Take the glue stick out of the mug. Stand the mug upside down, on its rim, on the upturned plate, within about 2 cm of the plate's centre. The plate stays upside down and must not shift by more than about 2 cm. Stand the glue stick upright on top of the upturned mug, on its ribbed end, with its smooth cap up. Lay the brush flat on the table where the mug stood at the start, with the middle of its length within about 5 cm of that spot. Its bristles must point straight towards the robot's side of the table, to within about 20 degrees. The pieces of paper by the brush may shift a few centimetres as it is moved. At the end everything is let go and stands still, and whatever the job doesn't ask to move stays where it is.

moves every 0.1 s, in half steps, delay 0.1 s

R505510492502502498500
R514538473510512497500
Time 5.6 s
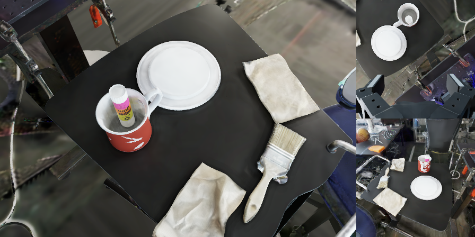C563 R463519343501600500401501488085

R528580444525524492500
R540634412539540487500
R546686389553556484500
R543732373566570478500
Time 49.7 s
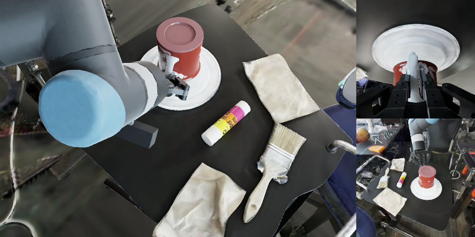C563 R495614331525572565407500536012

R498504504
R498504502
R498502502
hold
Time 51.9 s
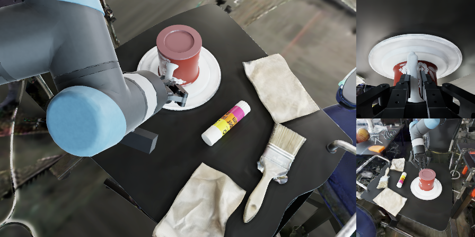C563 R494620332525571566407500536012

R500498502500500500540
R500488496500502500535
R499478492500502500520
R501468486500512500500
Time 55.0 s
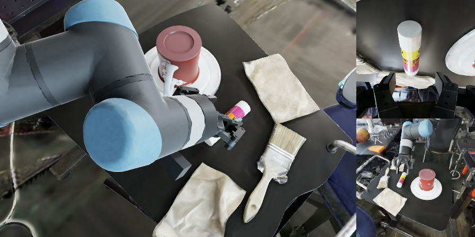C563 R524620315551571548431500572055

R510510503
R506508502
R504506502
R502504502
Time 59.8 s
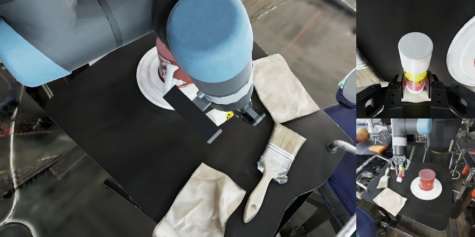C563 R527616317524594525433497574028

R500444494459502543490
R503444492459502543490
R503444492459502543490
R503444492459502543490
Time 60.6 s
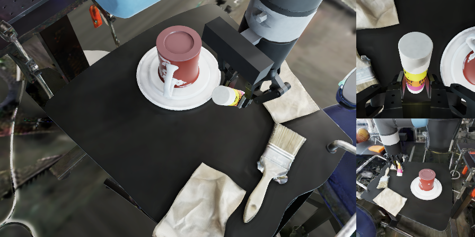C563 R525605316485598491435497576028

R504464496477502520490
R504476498485500511490
R504486498492500505490
R504490498
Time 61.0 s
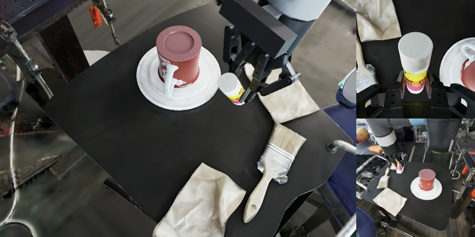C563 R525601315476595482435498576028

R504492498
R504494500
R504496500
hold
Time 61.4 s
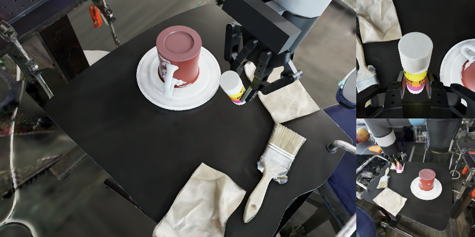C563 R526601315475595481435499576028

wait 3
R491496517500502504490
R462484564493504520490
R422464619481508537490
R381442666466508552490
R353420687452504559490
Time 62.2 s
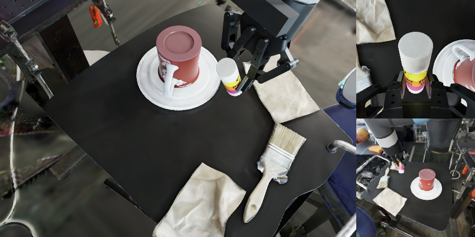C563 R521598324466591477437496578028

R378432648459500547490
R383428630455496543490
R407440596464494534490
R433458566472494522490
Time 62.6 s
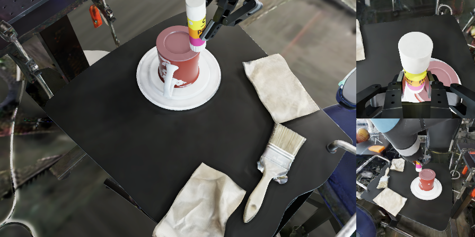C563 R506589343449577462438498579028

R457474539483496515490
R475486520491498507490
R485494509496498504490
R492498505
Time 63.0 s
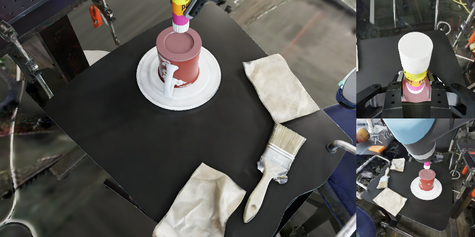C563 R502586347446571456437500578028

R494500504
R496502502
hold
hold
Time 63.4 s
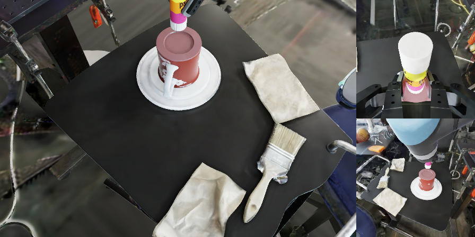C563 R501585348445571455437500577028

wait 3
R502522498
R502564498
R500584500
R498576500
R498556502
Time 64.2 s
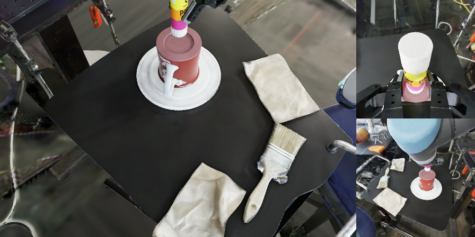C563 R501592348446571455437501577028

R498534502
R498520502
R498512502
R498508502
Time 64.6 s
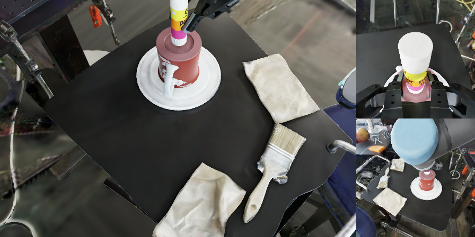C563 R501595348446571455437501577028

R498506500
R498504500
hold
hold
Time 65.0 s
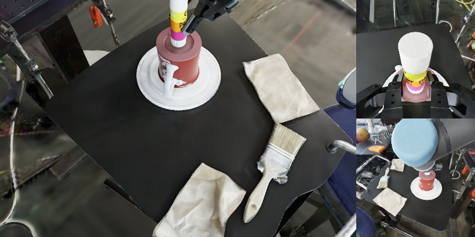C563 R501596348445571455437500577028

hold
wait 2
R500498500500500500540
R500498500500500500540
R500498500500500500540
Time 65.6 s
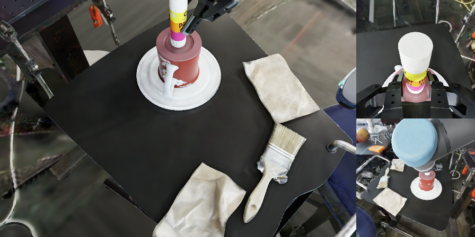C563 R501596348445571455437500577028

R500496500500500500540
R508488507500500500540
R513480511500500500537
R521472515500500500522
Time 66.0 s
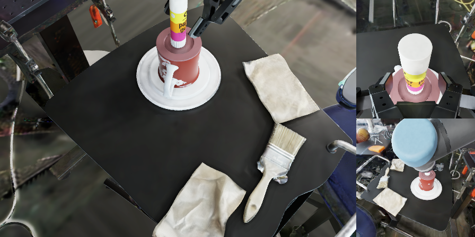C563 R501596348445571456437499577068

R527466520500500500517
R531464520498500500514
R525472516
R519478511
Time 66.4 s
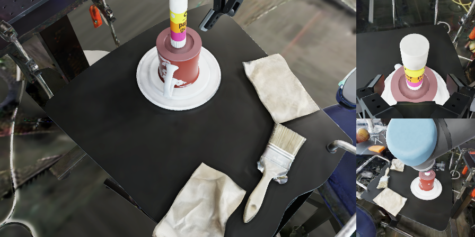C563 R503593350444570456437499578085

R514486507
R510490505
R508494503
R506494502
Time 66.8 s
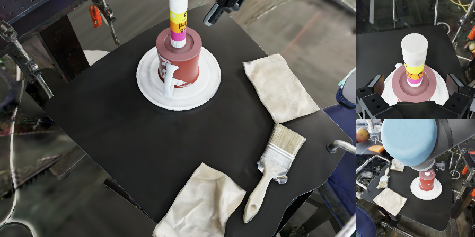C563 R504591351444570455437499578085

R506496500
R504496500
hold
hold
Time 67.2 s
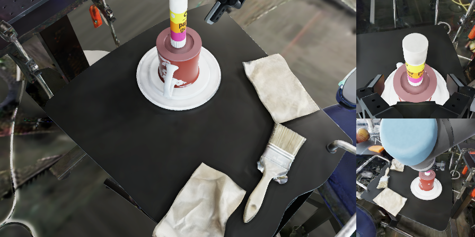C563 R505591351445570455437500578085

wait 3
R502506496504500498500
R517518487510500497500
R538534470522500493500
R563556450535500488500
R589578426545498483500
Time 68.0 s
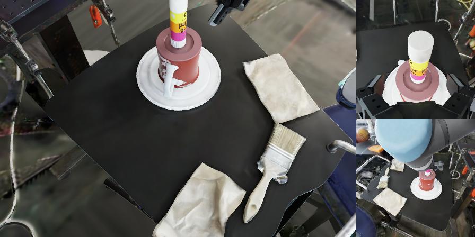C563 R508593349446574459437497577085

R611596399556494476500
R629608374560488466500
R642614351561482458500
R646614331559476452500
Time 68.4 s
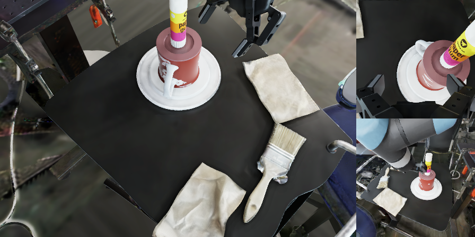C563 R520602339454585474435488575085

R643608317554472445500
R633600311546468443500
R617588311536468444500
R598574324528468448500
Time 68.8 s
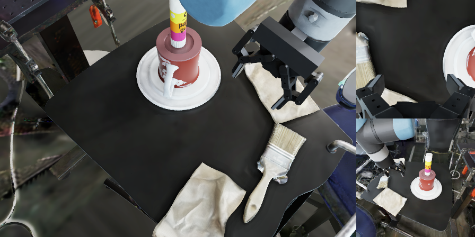C563 R539615316479598493423488563085

R576560349519472455500
R552546385512478467500
R531532424507486478500
R515522455503492488500
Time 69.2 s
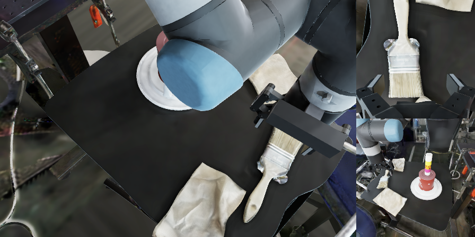C563 R549621299497600499415498553085

R506516476502496494500
R501514490
R498512496
R496512498
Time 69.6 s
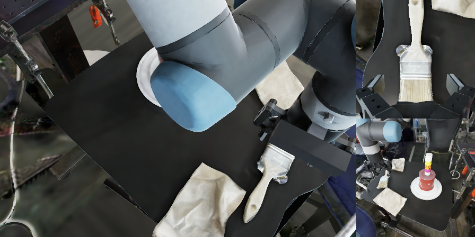C563 R550622296500600500414500552085

R496510498
R496508500
R498506500
hold
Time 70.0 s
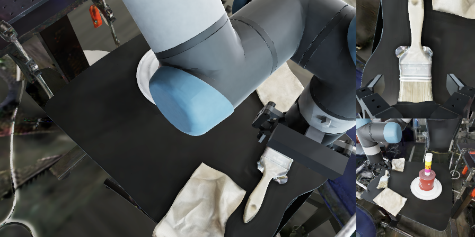C563 R549623296500600500414500551085

hold
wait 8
R500516500
R500554500
R500574500
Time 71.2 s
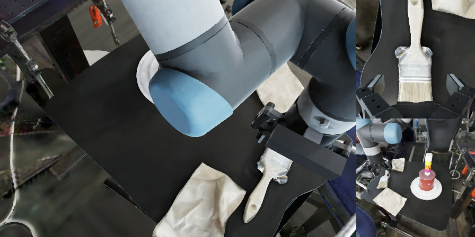C563 R549624296500600500414500552085

R500568500
R500552500
R500532500
R500518502
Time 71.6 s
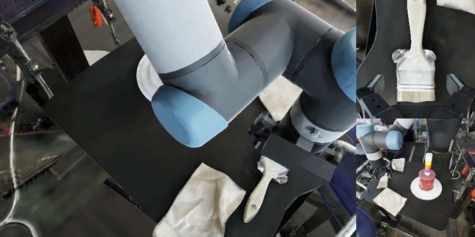C563 R549631296500600500414500552085

R500510502
R498508502
R498506502
R500504500
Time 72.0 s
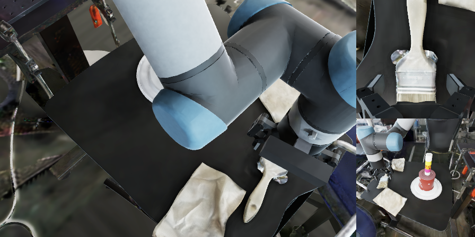C563 R549632296500600500414500552085

hold
hold
hold
hold
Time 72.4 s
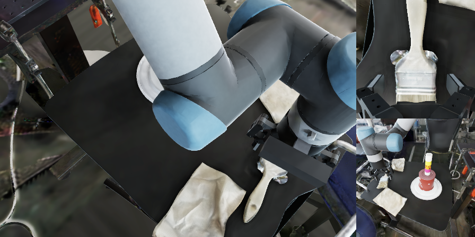C563 R549633296500600500414500552085

hold
R500498500500498500460
R500498500500498500460
R500498500500498500460
hold
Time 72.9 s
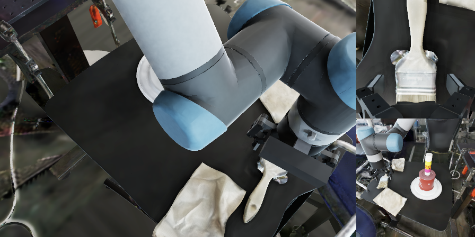C563 R549633296500600500414500551079

R500498500500500500460
R500498500500500500460
R498494502500500500460
R498494502500500500460
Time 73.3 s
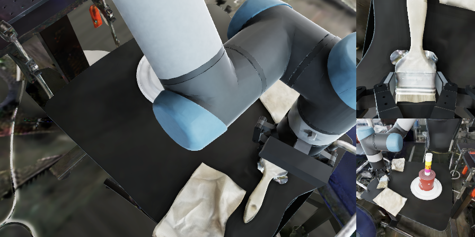C563 R549633296500600501414499551054

R498494502500500500460
R500494500
R500496500
R500496500
R500496500
R498490494498496500490
R495482490498490500490
R493482487500474500490
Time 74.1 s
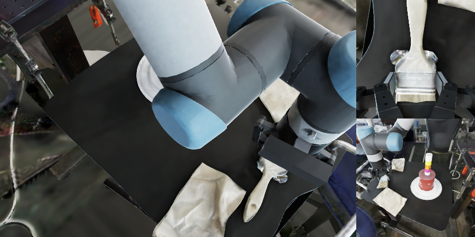C563 R549632296500600500413499550054

R493482487500462500490
R493484487500450500490
R493486487500444500490
R493488487500440500490
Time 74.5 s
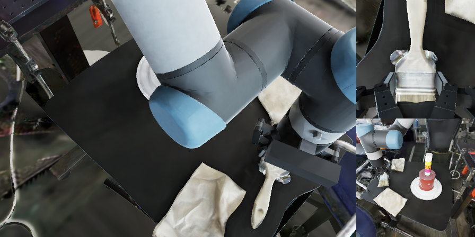C563 R548630295500600500407500538054

R493488487500440500490
R493490487500438500490
R493490487500438500490
R493490487500438500490
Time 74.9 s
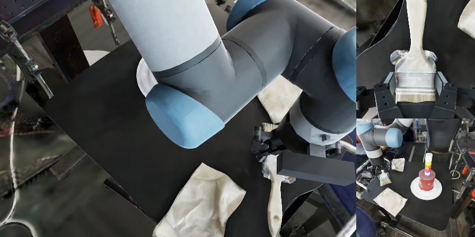C563 R548628294500600500400500510054

R493488487500438500490
R493488487500438500490
R493488487500438500490
R493488487500438500490
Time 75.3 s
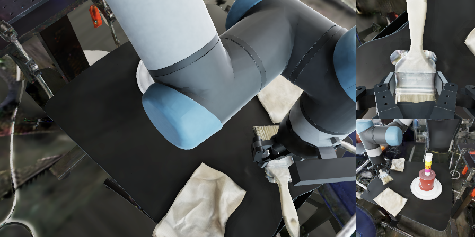C563 R547626293500600500401500484054

R493490489500438500490
R493490489500438500490
R493490489500438500490
R495492490502454500490
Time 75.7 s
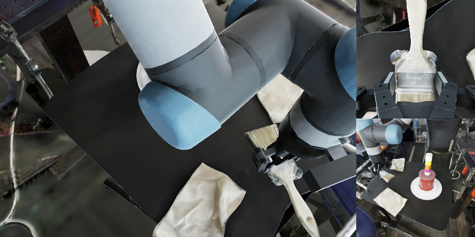C563 R547625292500600500409500459054

R497494492502468500490
R496498494500482500490
R498498494500492500490
R500498494
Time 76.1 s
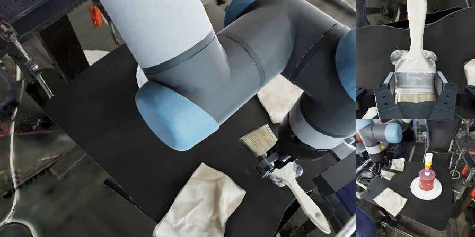C563 R546624291499600500415500447054

R500500494
R500500496
hold
hold
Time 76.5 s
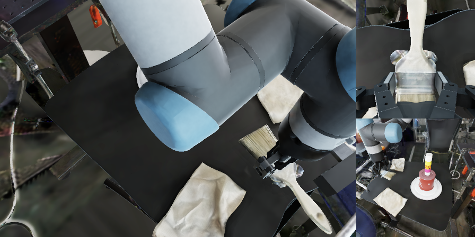C563 R546624291500600500416500446054

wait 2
R492502499
R468500500500498500490
R432500499500496500490
R390496503500492500490
R347494510500488500490
R310490523500484500490
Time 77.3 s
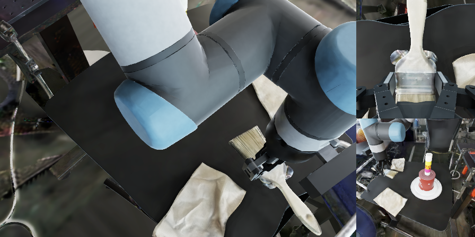C563 R537624290500600500417500445054

R281486539500482500490
R261484560500480500490
R254480582500480500490
R311484571500484500490
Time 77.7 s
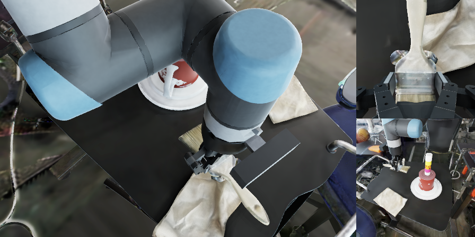C563 R511623295500600500421500439054

R316484584500484500490
R325482594500484500490
R326482607500484500490
R338480611500484500490
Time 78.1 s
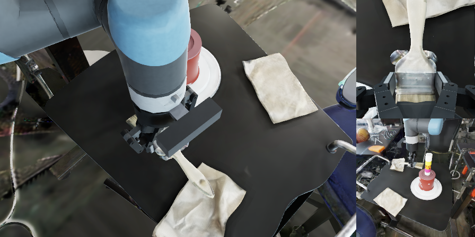C563 R488621305500600500425500434054

R363482603500486500490
R398486583500490500490
R434490558502492500490
R462494535
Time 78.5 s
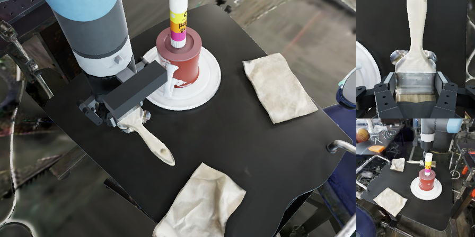C563 R474619315500600500428500430054

R481498521
R491498511
R495500508
R500500506
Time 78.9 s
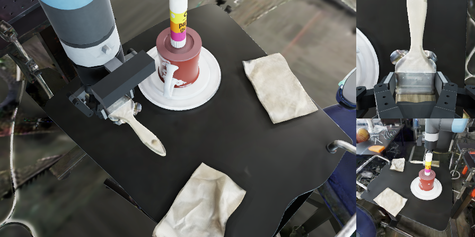C563 R470618318500600501430500429054

hold
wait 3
R502528496
R502582496
R500608498
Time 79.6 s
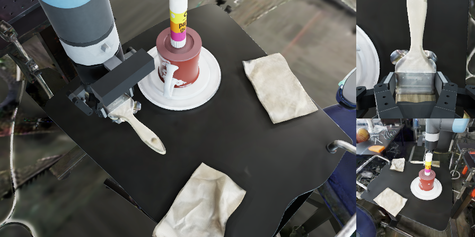C563 R470620318500600501430500429054

R500598500
R500572502
R500544502
R500524502
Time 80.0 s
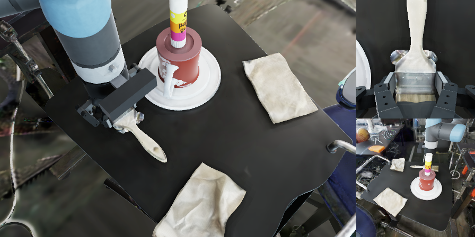C563 R470630318500600500430500429054

R500514502
R500508500
R500502500
hold
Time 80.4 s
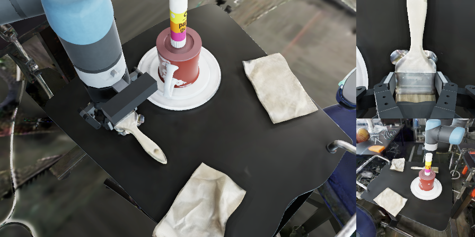C563 R470632318500600501430500429054

hold
hold
hold
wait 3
R500498500498500500520
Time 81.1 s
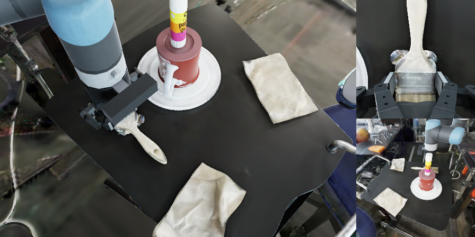C563 R470632318500600501430500429054

R500498500498500500520
R500498500498500500520
R500498500498500500520
R500486500500500500519
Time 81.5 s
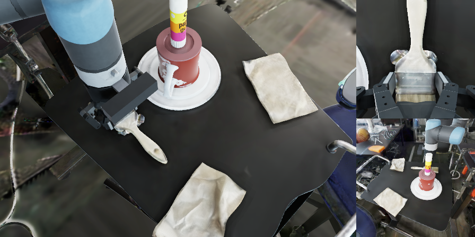C563 R470632318500600500430500429063

R498476500
R498464500
R498458500
R498454500
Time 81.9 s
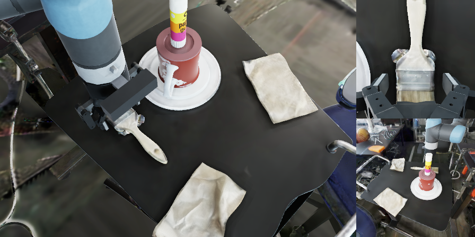C563 R470629318500600500430500429074

R498456500
R498456500
R498454500
R498454500
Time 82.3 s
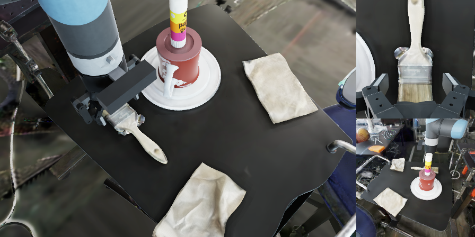C563 R471623318500600500430500429074

R498452500
R498452500
R498454500
R498466502
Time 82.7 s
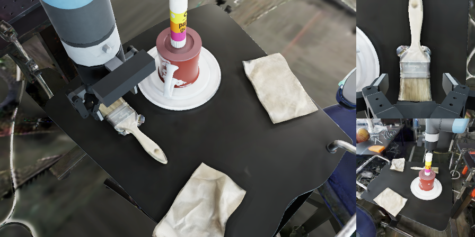C563 R471617318500600500430500429074

R498478502
R498488502
R498494500
hold
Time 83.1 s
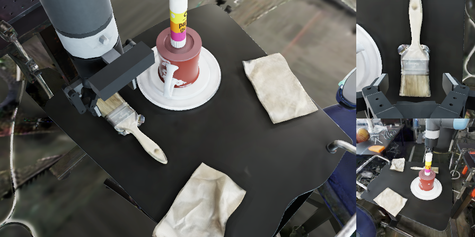C563 R471615318500600500430500429074

hold
hold
hold
hold
